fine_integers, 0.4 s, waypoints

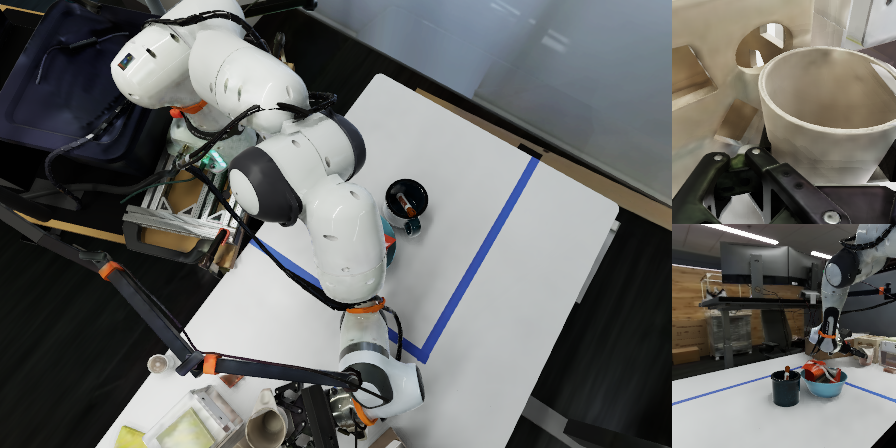R 274 -615 51, -80 -47 -38, -51 86 -1, 73. Camera 376 -425 997, -7 29 -96, 97 23 0
27356,-61464,5137,5177,-19111,3529,7287

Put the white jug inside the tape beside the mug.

27409,-61400,5167,5208,-19141,3471,3315
